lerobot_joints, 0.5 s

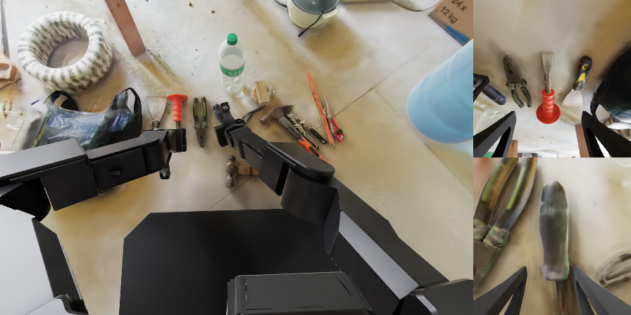R joints -38 -11 79 -14 -65 -7 13, 492 42 21, 48 26 -84, 35 -93 -9, 51. L joints 48 -38 -94 90 -85 -53 21, 417 217 147, 35 2 -94, 0 100 2, 71. Camera 156 42 951, 24 -4 -97, -4 -100 3
{"right_j1.pos": -38.0, "right_j2.pos": -11.3, "right_j3.pos": 78.7, "right_j4.pos": -14.3, "right_j5.pos": -65.0, "right_j6.pos": -6.9, "right_j7.pos": 12.8, "right_grip.pos": 51, "left_j1.pos": 47.9, "left_j2.pos": -37.6, "left_j3.pos": -94.0, "left_j4.pos": 90.0, "left_j5.pos": -85.0, "left_j6.pos": -53.3, "left_j7.pos": 21.3, "left_grip.pos": 71}

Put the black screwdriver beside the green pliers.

{"right_j1.pos": -38.0, "right_j2.pos": -5.0, "right_j3.pos": 79.0, "right_j4.pos": -30.4, "right_j5.pos": -64.8, "right_j6.pos": -15.4, "right_j7.pos": 17.9, "right_grip.pos": 52, "left_j1.pos": 47.9, "left_j2.pos": -37.6, "left_j3.pos": -94.0, "left_j4.pos": 90.0, "left_j5.pos": -85.0, "left_j6.pos": -53.3, "left_j7.pos": 21.3, "left_grip.pos": 72}
